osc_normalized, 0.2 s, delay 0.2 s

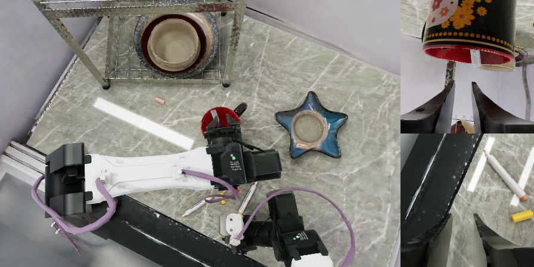R 87 -96 63, -41 76 -50, 91 41 -12, 30. L 329 26 163, 54 22 -81, -52 85 -11, 24. Camera 153 -3 777, 20 11 -97, 43 -90 -1

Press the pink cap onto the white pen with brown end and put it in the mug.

[0.000, 0.000, 0.000, 0.000, 0.000, 0.000, 0.32, 0.025, 0.167, -0.039, -0.176, 0.088, 0.119, 0.44]
